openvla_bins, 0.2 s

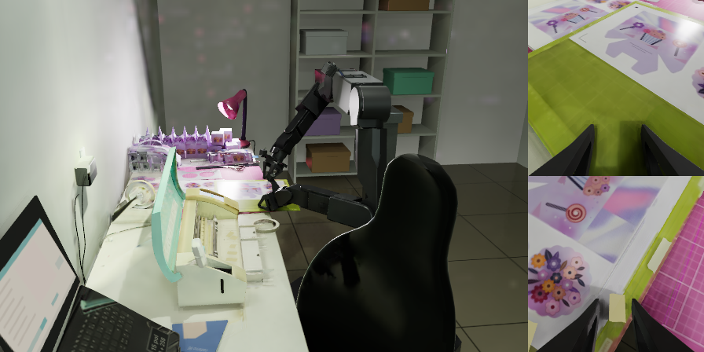R 15 8 2268, -45 89 -2, -62 -29 73, 32. L 1 109 2001, -65 27 71, 67 -24 70, 45. Camera 805, 0 -94 -34

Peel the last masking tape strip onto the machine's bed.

128 132 130 128 128 128 83 128 128 128 128 128 128 116
